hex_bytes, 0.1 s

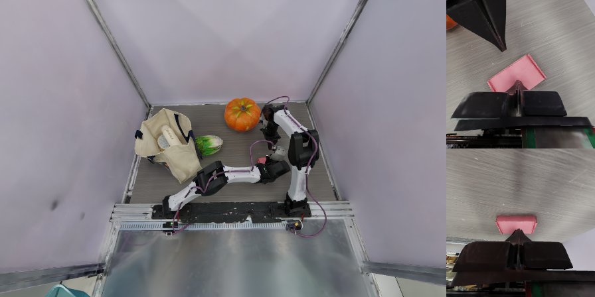R 245 871 507, 1 100 -6, 97 0 22, 0. L 249 907 422, 32 53 79, 93 0 -38, 0. Camera 951, -2 87 50, 100 3 0

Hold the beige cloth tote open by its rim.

8048027F9800800800FEA7F68037FE800800800FFF
